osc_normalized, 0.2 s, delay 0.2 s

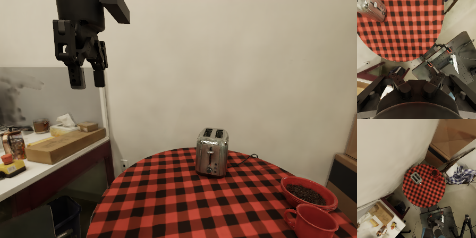R 322 1 448, -1 1 -100, -66 -75 0, 85. Camera 217 -354 457, 70 68 -24, 70 -72 0

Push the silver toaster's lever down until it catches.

[0.198, -0.036, -0.033, 0.022, -0.074, 0.078, -1.00]
